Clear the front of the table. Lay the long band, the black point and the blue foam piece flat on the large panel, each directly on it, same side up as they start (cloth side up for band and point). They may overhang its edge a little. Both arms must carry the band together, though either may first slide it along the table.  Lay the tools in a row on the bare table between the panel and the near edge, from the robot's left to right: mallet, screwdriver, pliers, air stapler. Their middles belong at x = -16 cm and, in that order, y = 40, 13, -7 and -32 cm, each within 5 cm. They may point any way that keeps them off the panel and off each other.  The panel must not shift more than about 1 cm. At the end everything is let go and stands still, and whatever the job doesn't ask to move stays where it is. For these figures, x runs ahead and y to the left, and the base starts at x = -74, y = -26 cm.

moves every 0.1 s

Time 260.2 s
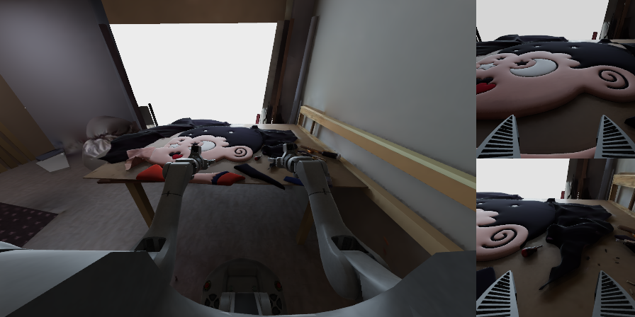C530 R566611441503541591600496498119e556593283 L448615442497546589600500504119e440594282 E500533

E497618
E499620
E500576
E500518
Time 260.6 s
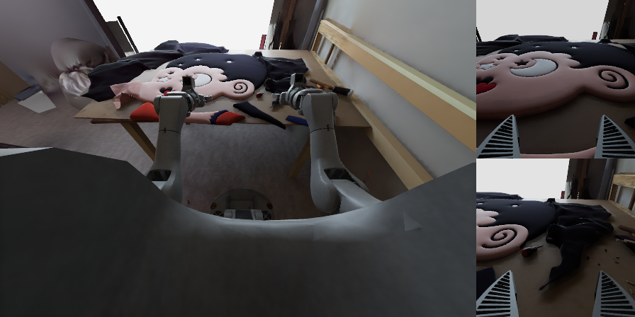C553 R565602443503541591600496499119e555584284 L446605444497546589600500504119e439584283 E500554

hold
hold
R496500488497497500500 L502501489497505500500
R491501476495494500500 L503501478494510500500
R488503468493492499500 L501502471493512501500
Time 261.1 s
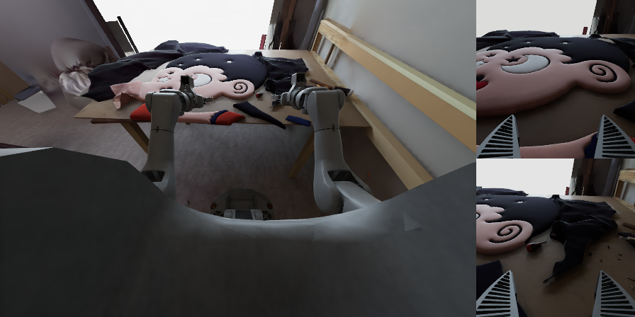C553 R563601437498545589600496504119e557585283 L449605438505550586600499494119e434583282 E500554

R486506465492492499500 L499503470493512502500
R489504469493493499500 L499503473493510502500
R488504469493492499500 L499503473493511502500
R487504466492491499500 L502502471493513502500
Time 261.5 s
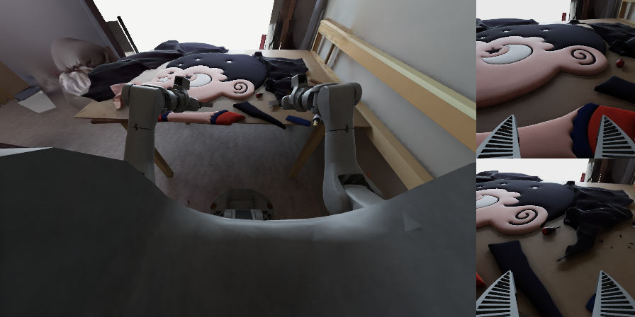C553 R558603424489554584599496516119e564586281 L451607427519559579597499477119e421579280 E500554

R489504469493493498500 L500502474494511503500
R489504469494493498500 L500502474494511503500
R489505465492492497500 L502502471493512503500
R496505464491493495500e579480505 L499500474494510504500
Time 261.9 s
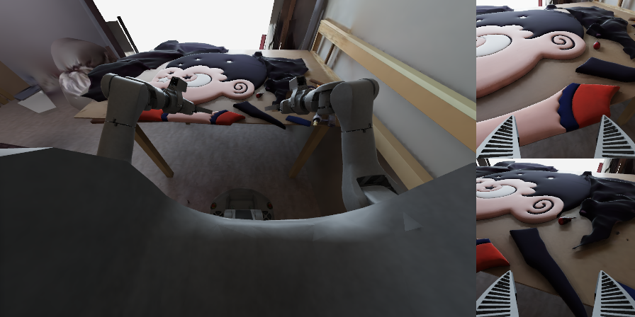C553 R551604415481559579597497525119e577585280 L453609416529566569592500461119e409572278 E500554

R496504457490491494500e576474506 L500500475494511504500
R496504451489490494500e572471505 L502501472494513504500
R498504453489491494500e560471504 L499500475495511504500
R499503454490491493500e551471504 L500499475495511504500
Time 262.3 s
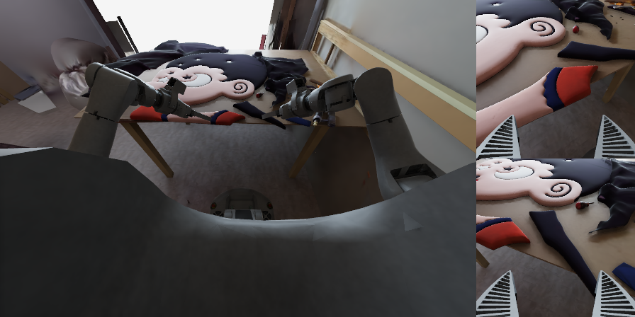C553 R546606400474568568593498537119e595579282 L455610404536574557585500447119e400562278 E500554

R499502458491491493500e541473504 L502499473495512505500
R501499472495494494500 L500498476496511505500
R497499475496494496500 L501498476496511505500e480467500
R490502468494492496500e521480504 L502499473495513505500e481464500
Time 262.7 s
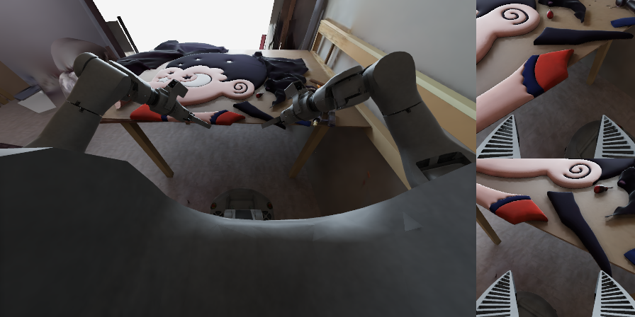C553 R542607385472577558588497548119e606571284 L457612392541580544574499433119e392551277 E500554

R493502472494493495500e523477505 L496497478497511506500
R497498476496494495500 L499497478497511506500
R494497472496492495500 L503499473496513506500
R492500473495493496500e518475506 L501496477497511505500
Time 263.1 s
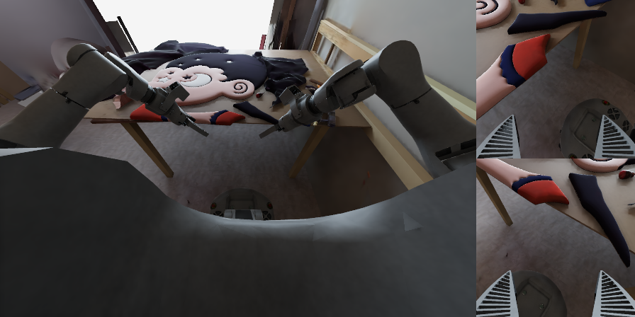C553 R538609372471583547582496557119e612564286 L458613381541586532562500421119e388541278 E500554

R493500474495493496500e519472507 L500496478498511506500
R494495474496493495500 L502499474497513507500
R493496476497493495500 L500497478498511506500e494471502
R492497476497493495500 L500495479499511506500e494471501
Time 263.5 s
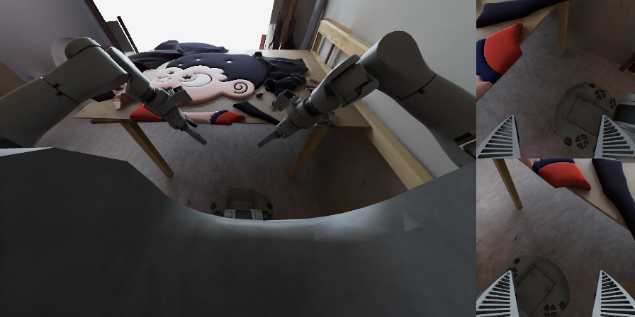C553 R534610360471588538575496566119e617555289 L460614369538590520548500412119e386532279 E500554

R490499470495492495500e508475512 L499495477499512507500
R491497475497493496500e508474512 L501496479499511506500
R492491481498494496500 L501497479499511507500
R490497472496492495500 L502498475499513507500
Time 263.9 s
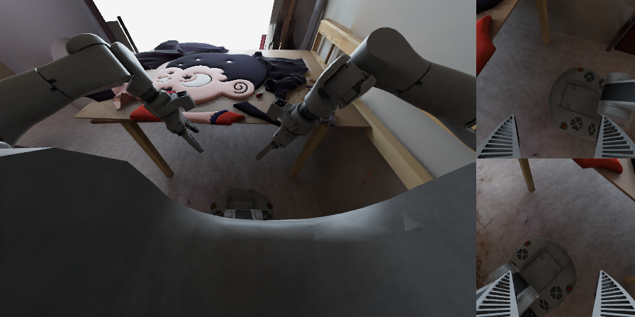C553 R530612346474593527567497574119e618547294 L461615358532594511532500405119e385525280 E500554

R491494479498493495500 L503496479500512506500e499481503
R489494479498493495500e500466519 L502498478500512507500e499480503
R488493477498493495500 L502493478501512507500
R487490481499493496500 L502494481501511506500
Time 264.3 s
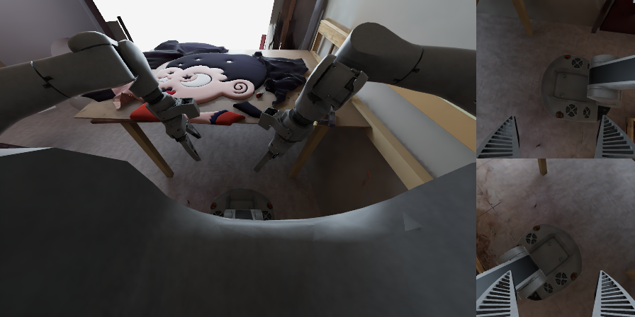C553 R526613333479596518559498581119e617535302 L462615347525597504516500401119e385520281 E500554

R488494479499492495500 L502498477500512507500
R487496473498492495500 L503499474500513507500
R487495477499493495500 L504498478501512506500e501485505
R487496476498492495500e479468524 L503498478502512506500e501483506
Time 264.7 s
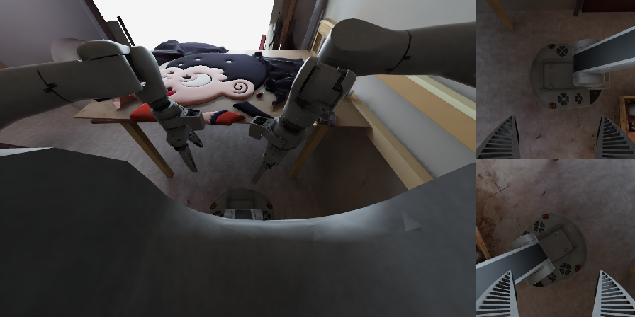C553 R522613322485598512550497586119e612525310 L462617334516599499499499400119e386517284 E500554

R486497472498491494500 L503492481503512507500
R487498474498492495500 L502495482503511507500
R490500476498493495500 L504493486504510505500
R492501477498494495500e473473517 L504495486503510505500
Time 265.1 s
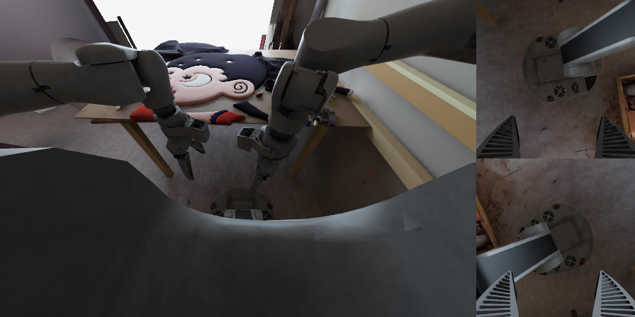C553 R518614310492599506541498591119e602517318 L463618324506600498483500401119e387512287 E500554

R492500482499495496500e473472515 L503496488503508504500
R493498487500496497500 L503493494503507503500
R495499488499496497500 L502497492502505503500
R497501489499497497500e482479506 L502496497503504502500
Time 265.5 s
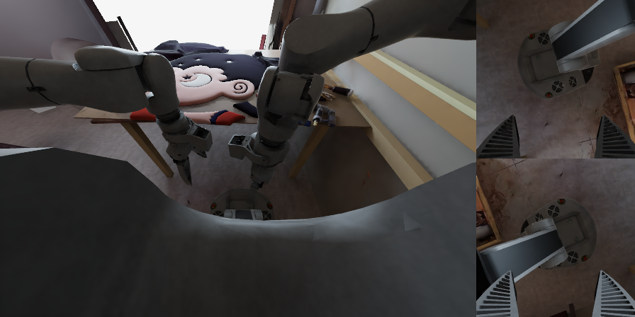C553 R515614304496600504536498593119e593509322 L463617320502600500474501403119e388508290 E500554

R499501492500498498500e484474504 L502498495501504502500
R497499496501498499500 L501499495501503502500e505489506
R498499495500498498500 L502497498502503501500
R499500493e485479502 L502496498502503501500
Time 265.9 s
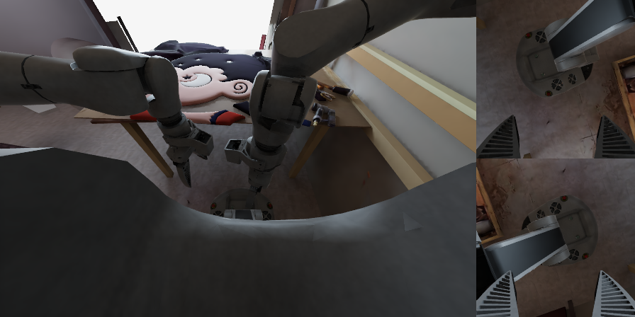C553 R514614301498600503534498594119e588502324 L464617318500600501470501405119e390505292 E500554

R498501494500498499500e485474500 L501499495501503501500
R498499498 L501499495e505488506
L501499498e505488505
Re495492499 L501494506
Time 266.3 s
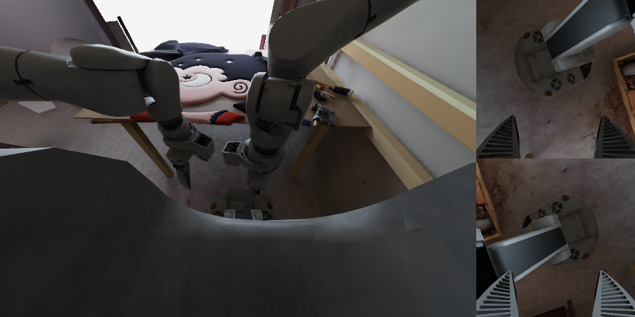C553 R514614300498600504532497595119e585497324 L464617316499600502468501405119e390503293 E500554

Re495493499 L500498501
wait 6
B504502500
B509504501
B514506502
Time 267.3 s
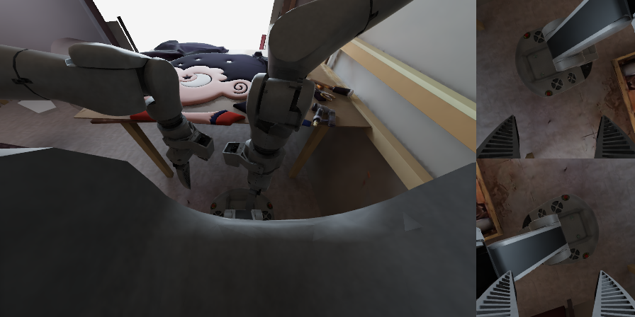C553 R514614300498600504532497595119e584495324 L464617317499600502468502405119e390502293 E500554

B517507503
B519508503
B520509504
B520509504
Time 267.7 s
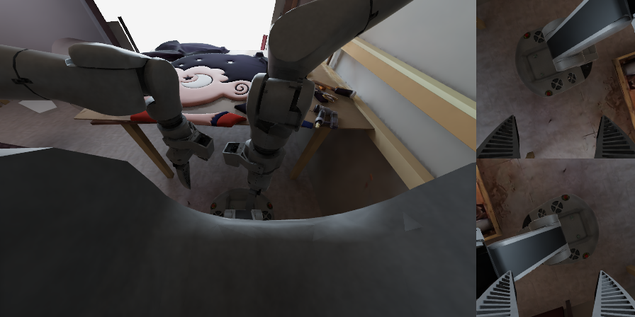C553 R511616299498600504533497595119e582497323 L461619316499600502468502405119e388505292 E500554

B521509504
B521509504
B521509504
B521509504
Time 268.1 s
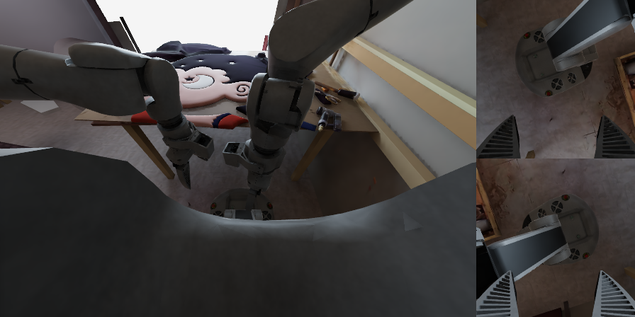C554 R513611297498600504533497594119e583492320 L463614314499600502467502406119e389499291 E500554

B520510503
B520510503
B520510504
B521509504
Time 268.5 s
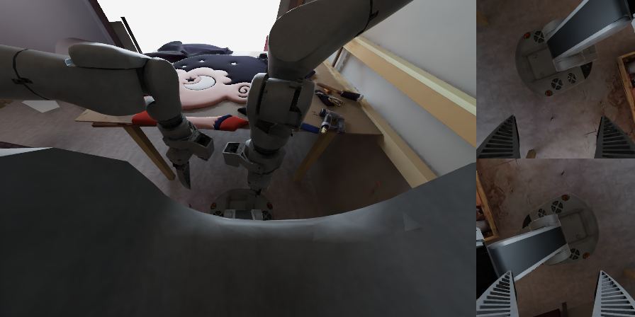C553 R511615299498600504532497595119e581496323 L461618316499600502468502405119e387504292 E500554

B521509504
B521509504
B521509504
B521509504
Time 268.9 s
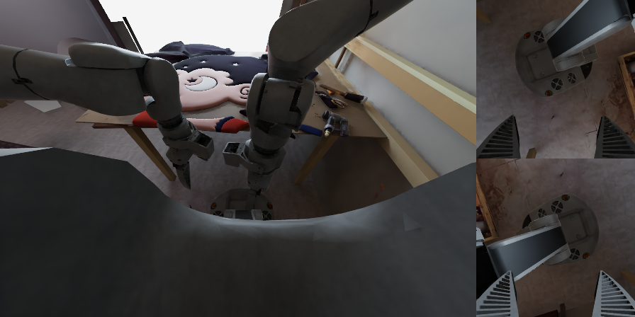C553 R512610302498600504533497594119e583491325 L462613318499600502468502405119e389498295 E500554

B520509504
B520509504
B520510504
B520510503
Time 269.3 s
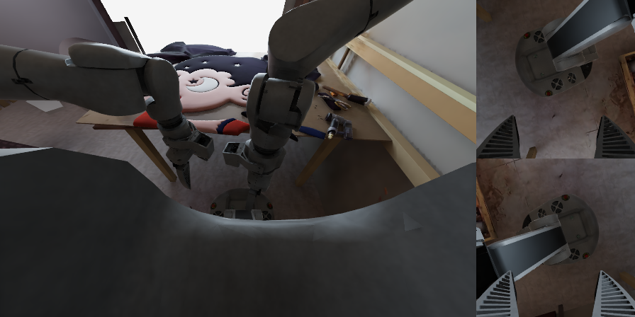C553 R513615300498600504533497594119e584496324 L463618317499600502468502405119e390503294 E500554

B521510503
B521509504
B521509504
B521509504
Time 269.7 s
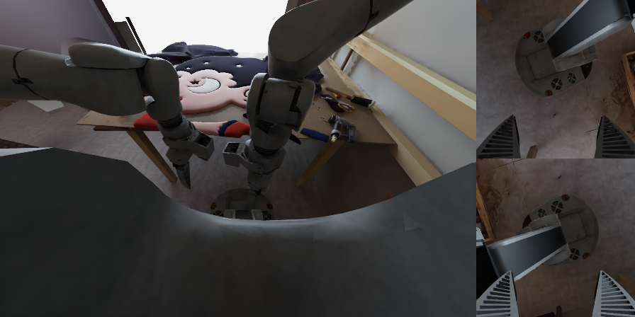C554 R511617299498600504533497594119e582497322 L461620316499600502467502406119e388505293 E500554

B521509504
B521509504
B520509504
B520509504
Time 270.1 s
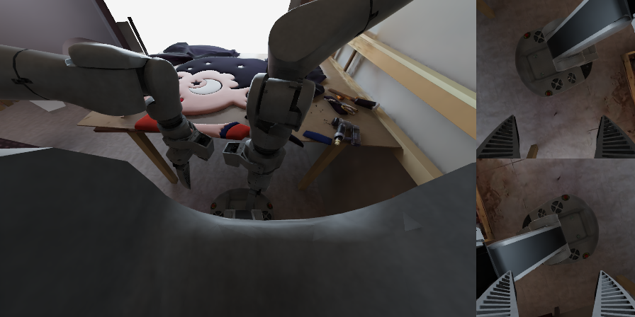C554 R513618298498600504533497594119e583499321 L463621315499600502467502406119e389506292 E500554

B520510504
B520510504
B521510504
B521509503
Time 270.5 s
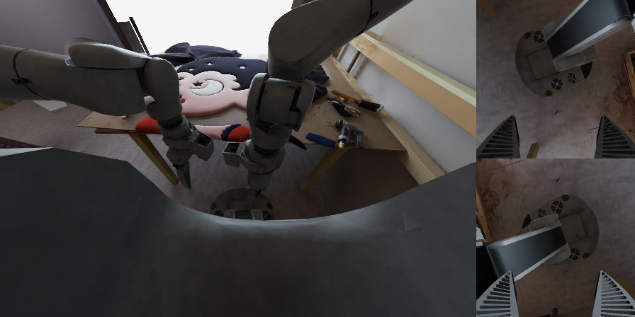C553 R515617298498600504534497594119e586498321 L466620316499600502466502406119e392506294 E500554

B521509503
B521509504
B521509504
B521509504
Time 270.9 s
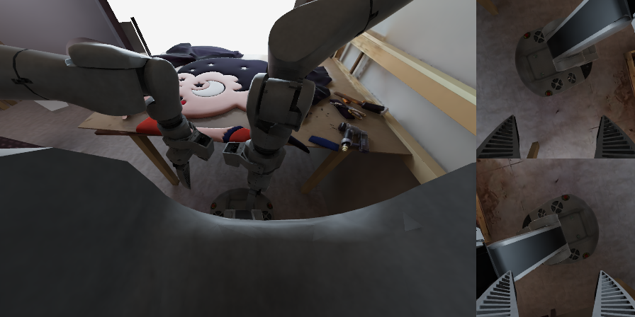C553 R514614301498600504532497595119e585495325 L464617318499600502468502405119e391502294 E500554

B521509504
B521509504
B520509504
B520509504
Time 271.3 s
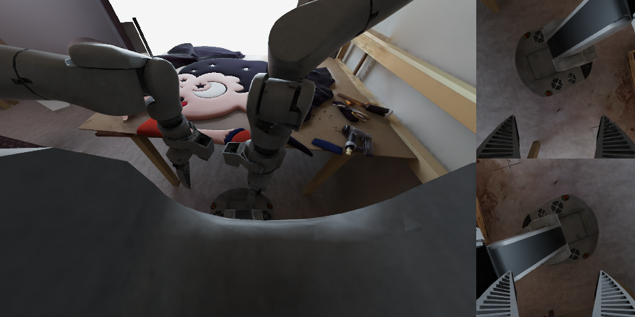C553 R512612302498600504534497594119e582492324 L462615320499600502466502406119e388500297 E500554

B520510504
B521510504
B521510504
B521509504
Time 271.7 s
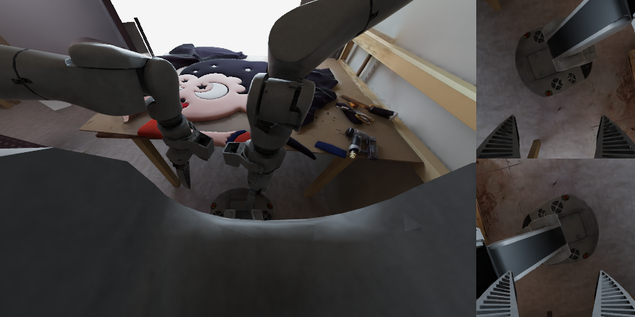C553 R511615298498600504532497595119e582495322 L461618315499600502468502405119e388503291 E500554

B521509504
B521509504
B521509503
B521509503
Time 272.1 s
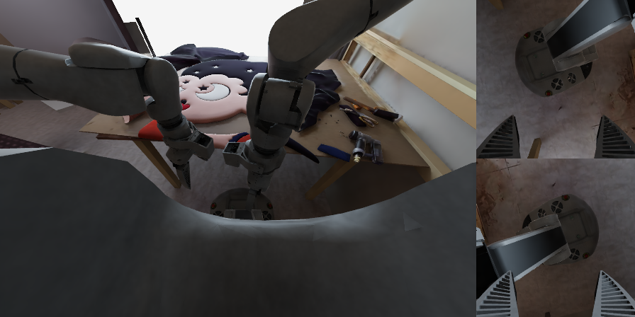C553 R513616302498600504532497595119e584497325 L463619318499600502468502405119e390505295 E500554

B520509504
B520509504
B520509504
B521509504
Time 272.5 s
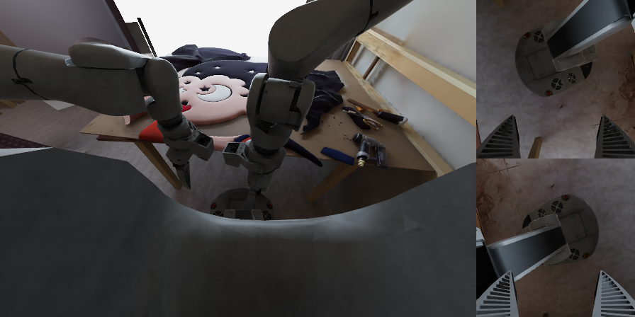C553 R508610301498600504534497594119e579491324 L458613318499600502467502406119e385499296 E500554

B521509504
B521509504
B521509504
B521509503
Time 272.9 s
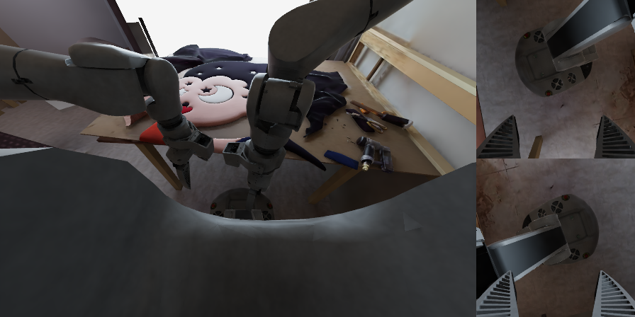C554 R518618299498600504533497594119e589498322 L468621315499600502468502405119e395506292 E500554

B521509503
B521510504
B520510504
B520510504
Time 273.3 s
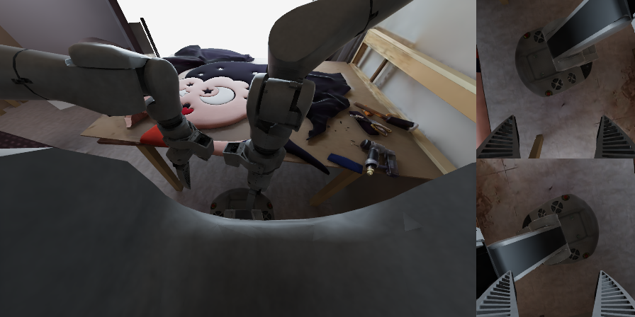C553 R512617299498600504532497595119e582498323 L462620316499600502468502405119e388505292 E500554

B520509504
B521509504
B521509504
B521509504
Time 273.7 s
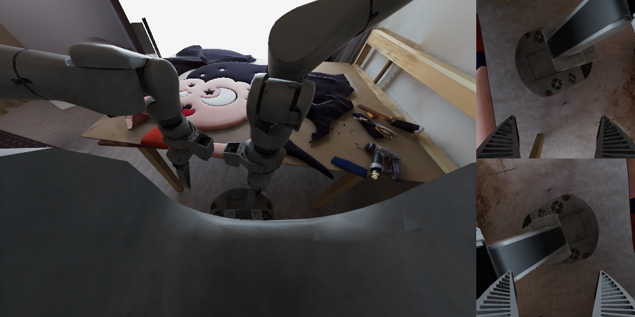C554 R512615298498600504533497594119e582495321 L462618315499600502468502405119e388503292 E500554

B521509504
B521509503
B521509503
B521509504
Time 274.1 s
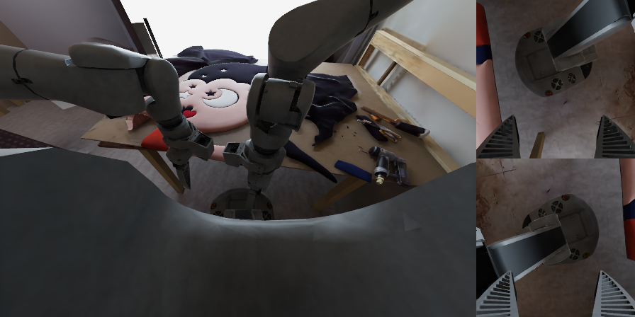C553 R513611297498600504533497594119e584492321 L463614314499600502467502405119e390500291 E500554

B521509504
B521509504
B520509504
B520509504
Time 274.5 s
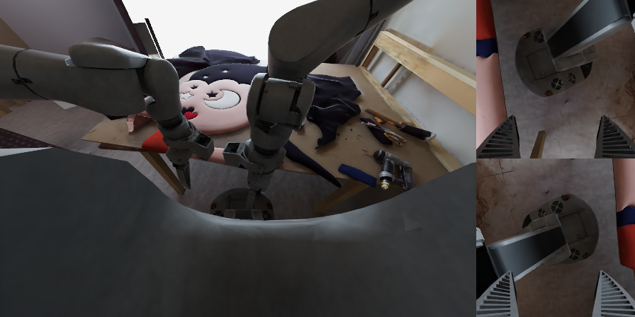C553 R514612301498600504533497594119e585493325 L464615318499600502467502406119e390500295 E500554

B520509504
B521509504
B521509504
B521509504
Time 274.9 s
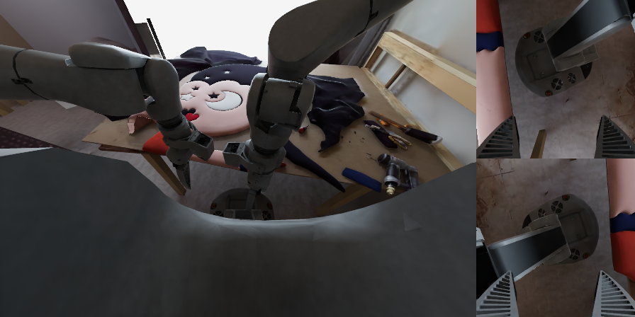C554 R514620299498600504532497595119e584501323 L464623316499600502468502405119e390508293 E500554

B521509503
B521509503
B521509504
B521509504
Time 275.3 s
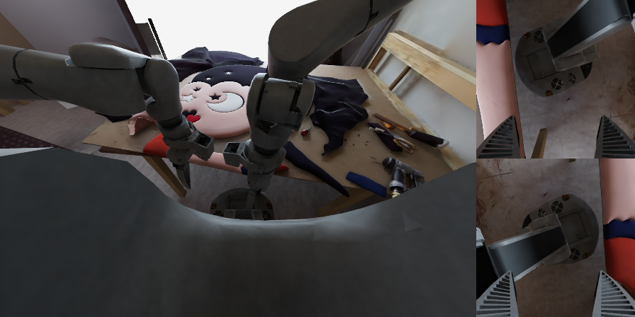C554 R513615300498600504533497594119e583496323 L463618317499600502467502406119e389503294 E500554

B521510504
B521510504
B521509504
B521509504
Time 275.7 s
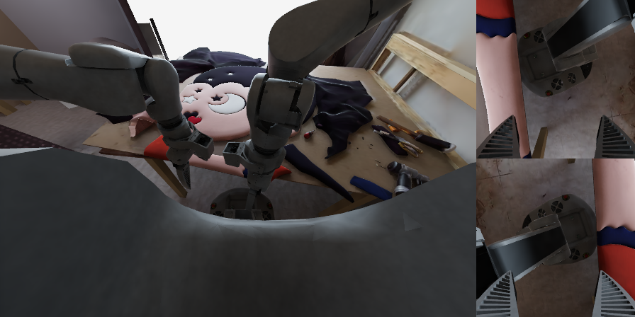C554 R510618303498600504533497594119e581499327 L460621320499600502468502405119e387506296 E500554

B520509504
B520509504
B520509504
B521509503
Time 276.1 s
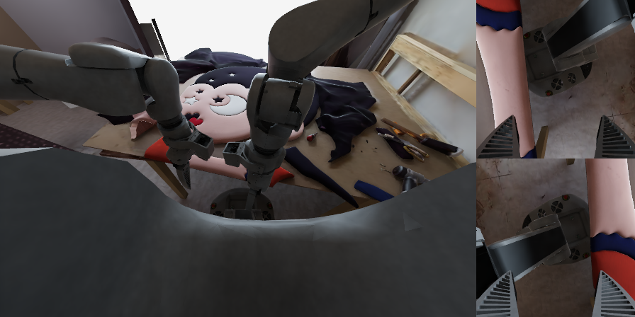C553 R512616302498600504533497594119e583497325 L462619318499600502467502405119e389504295 E500554

B521509503
B521509504
B521509504
B521509504
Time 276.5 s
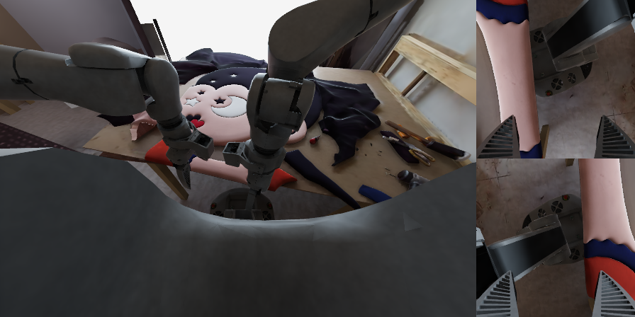C553 R513616299498600504533497594119e583496322 L463619316499600502467502405119e389504293 E500554

B521509504
B521509504
B521509504
B521509504
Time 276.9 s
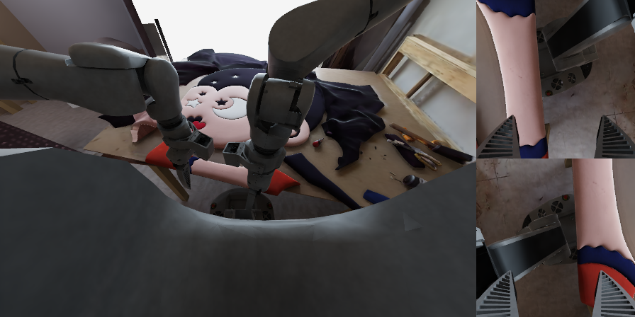C553 R516613302498600504533497594119e587493325 L466616319499600502467502406119e393501296 E500554

B521509503
B521509503
B521509504
B521509504
